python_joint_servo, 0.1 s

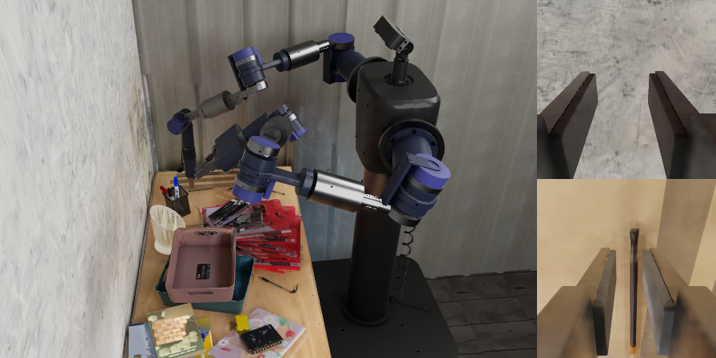R joints -3 102 36 56 -107 -59 151, 604 -380 36, 1 0 -100, 7 -100 0, 14. L joints -20 79 15 -108 -57 93 64, 552 65 389, 79 2 -61, -2 100 0, 28. Camera 492 1497 1333, -9 -82 -56, -99 10 0
right.servo_j([-0.053, 1.786, 0.625, 0.982, -1.872, -1.033, 2.628])
right.gripper.move(0.014)
left.servo_j([-0.353, 1.375, 0.270, -1.882, -0.996, 1.616, 1.118])
left.gripper.move(0.028)

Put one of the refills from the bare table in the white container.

right.servo_j([-0.050, 1.772, 0.652, 0.974, -1.898, -1.016, 2.638])
right.gripper.move(0.013)
left.servo_j([-0.350, 1.379, 0.271, -1.881, -0.998, 1.614, 1.122])
left.gripper.move(0.027)
